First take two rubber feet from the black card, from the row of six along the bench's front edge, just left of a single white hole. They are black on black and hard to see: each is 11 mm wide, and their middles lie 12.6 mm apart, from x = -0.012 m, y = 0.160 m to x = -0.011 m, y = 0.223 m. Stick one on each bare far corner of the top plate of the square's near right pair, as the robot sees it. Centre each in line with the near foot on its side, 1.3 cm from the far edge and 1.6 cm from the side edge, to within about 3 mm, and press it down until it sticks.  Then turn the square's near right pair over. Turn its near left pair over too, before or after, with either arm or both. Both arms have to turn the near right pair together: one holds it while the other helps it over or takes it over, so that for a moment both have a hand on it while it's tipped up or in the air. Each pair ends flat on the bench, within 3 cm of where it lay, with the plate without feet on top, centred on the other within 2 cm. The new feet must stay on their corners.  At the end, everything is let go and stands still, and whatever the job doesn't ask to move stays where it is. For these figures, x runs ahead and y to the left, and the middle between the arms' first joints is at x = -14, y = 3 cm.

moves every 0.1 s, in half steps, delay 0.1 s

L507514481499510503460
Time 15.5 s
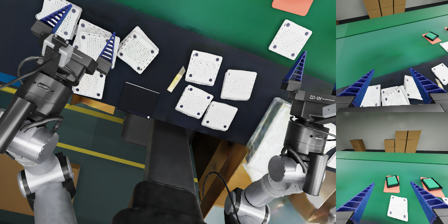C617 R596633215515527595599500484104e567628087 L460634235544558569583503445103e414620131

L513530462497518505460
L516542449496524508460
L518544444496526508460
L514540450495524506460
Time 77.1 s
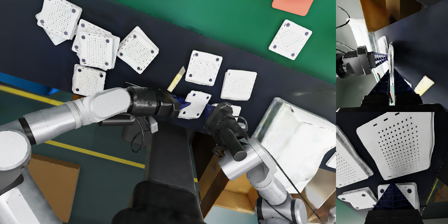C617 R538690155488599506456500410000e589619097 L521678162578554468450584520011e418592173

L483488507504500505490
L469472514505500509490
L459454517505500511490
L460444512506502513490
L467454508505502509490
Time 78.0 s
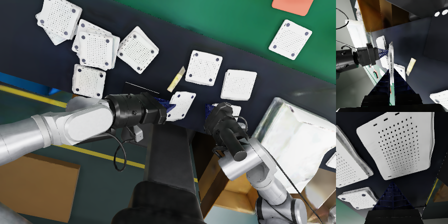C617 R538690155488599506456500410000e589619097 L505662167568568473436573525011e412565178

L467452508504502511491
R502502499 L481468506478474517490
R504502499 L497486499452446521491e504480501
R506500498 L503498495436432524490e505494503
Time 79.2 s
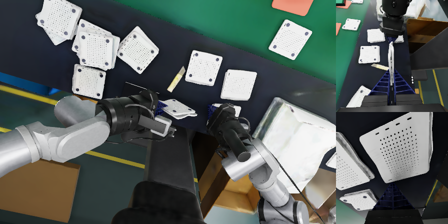C617 R540690154488599506456500410000e590618095 L501656168565572474480483403011e415553179

L503498501431426528490
L503498501431424528490
L501500502433424527491
L499500498437430526491
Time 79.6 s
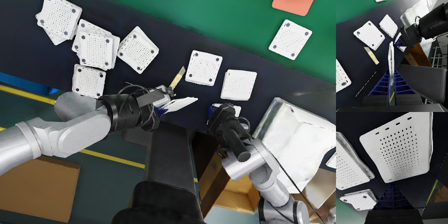C617 R540690154488599506456500410000e590618095 L501656169564572474540439431011e416554180

L499500498439434525491
L513518490464464507491
L527536479486492490491
L537546472491500484490
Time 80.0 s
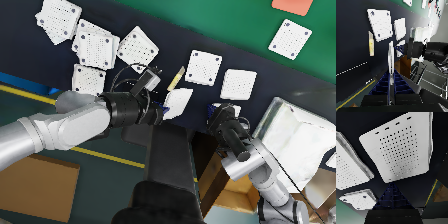C617 R540690154488599506456500410000e590618095 L504660167567569473563427474011e416561180

L542548474492500482491e495600489
L531538480493498485490e493582485
L526532483494498487491
L529526485495500489491
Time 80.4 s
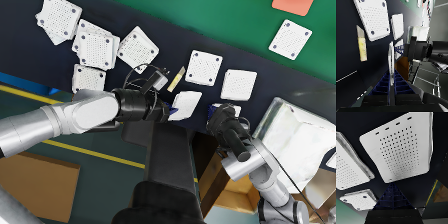C617 R540690154488599506456500410000e590618095 L511668162575560470555420477011e416576178

L526524483493500492490
L522520489495498491491
L517516493498498492491
L513512494498500494490
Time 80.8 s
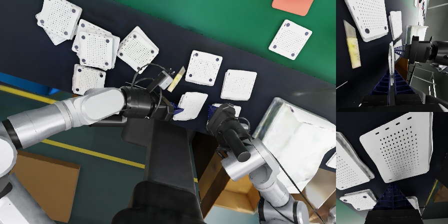C617 R540690154488599506456500410000e590618095 L515672160578555469551416479011e417585176

L513506494
L513506494497500497491
L513504494
L511504495499500496491
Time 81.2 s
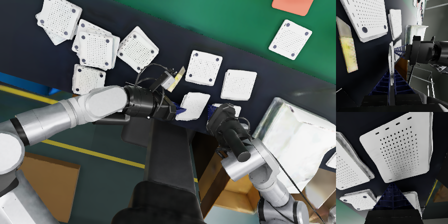C617 R540690154488599506456500410000e590618095 L517674159579552468549415480011e418589175

L511504496498500494491
L508504498
L506502498
L504498499
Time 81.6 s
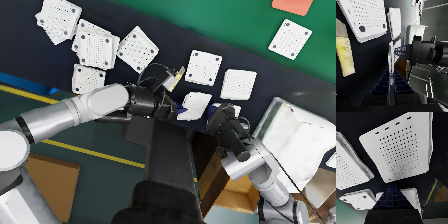C617 R540690154488599506456500410000e590618095 L519675158580550468547414481011e419591174

L502496499
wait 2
L506506498
L512516498
L510518497
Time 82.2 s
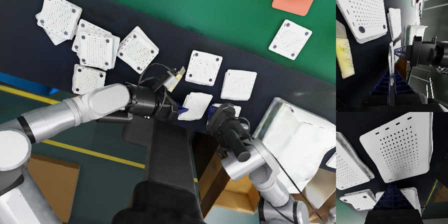C617 R540690154488599506456500410000e590618095 L520677158580550467546413481011e420592174

L506514498
L502510499
L501504497
L504498499500500500517
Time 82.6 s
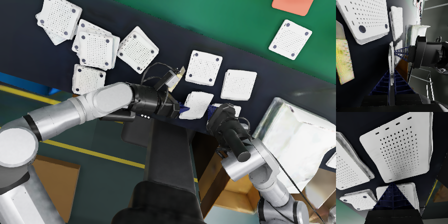C617 R540690154488599506456500410000e590618095 L520679158580550467546413481011e422594174

L507494496500500500517
L507504496507500515527
L506518498511500530516
L503518497515504533516
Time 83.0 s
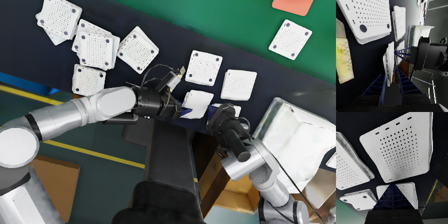C617 R540690154488599506456500410000e590618095 L521680158576557470554418480035e425591177

L501518496516506533509
L491520499516504533505
L485520505507504523500
L489512504502506514500
